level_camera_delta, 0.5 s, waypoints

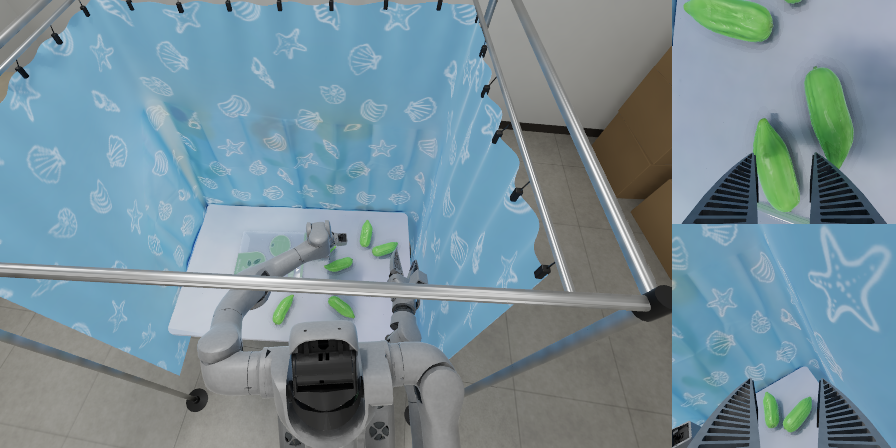R 218 1073 555, 16 37 92, 85 42 -32, 71. L -69 1337 730, 2 96 28, 11 27 -96, 60. Camera 1417, -2 84 55, 100 2 0

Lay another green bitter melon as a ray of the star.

R500500500500500500501 L484494523507511516499
